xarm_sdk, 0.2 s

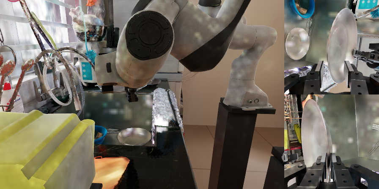R 543 -93 134, 15 85 -50, -10 -49 -87, 6. L 518 142 155, 23 -87 -44, 15 -41 90, 30. Camera 432 704 296, 7 -95 -29, -100 -7 0
right.set_servo_cartesian([542.7, -93.1, 133.6, -120.1, 0.5, -10.2])
right.set_gripper_position(58)
left.set_servo_cartesian([518.3, 142.0, 155.3, 116.1, 2.1, 16.1])
left.set_gripper_position(297)

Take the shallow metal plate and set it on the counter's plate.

right.set_servo_cartesian([542.7, -93.0, 133.7, -120.1, 0.4, -10.1])
right.set_gripper_position(2)
left.set_servo_cartesian([526.8, 122.8, 134.4, 115.1, 2.3, 15.0])
left.set_gripper_position(298)
